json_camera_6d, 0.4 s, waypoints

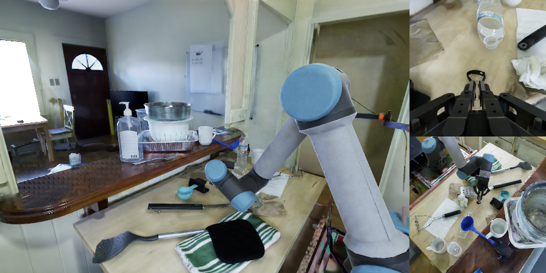R 96 235 932, 21 42 88, 96 9 -27, 7. Camera 525, 2 -96 -28
{"arm": {"position": [0.096, 0.235, 0.932], "rotation": [0.194, -0.904, 0.382, 0.958, 0.092, -0.271], "gripper": 0.007}}

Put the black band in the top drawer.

{"arm": {"position": [0.127, 0.161, 0.901], "rotation": [0.106, -0.839, 0.533, 0.989, 0.032, -0.146], "gripper": 0.000}}
